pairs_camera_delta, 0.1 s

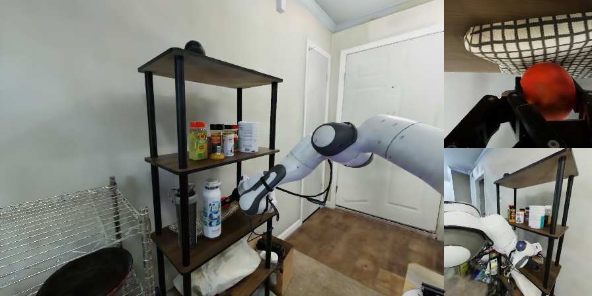R 14 311 1015, -58 53 62, -68 12 -73, 49. Camera 504, 0 -99 -16

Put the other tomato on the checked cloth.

position x=+0 y=+0 z=+0 rotation rx=+0.1 ry=+0.0 rz=+0.1 grip=-1
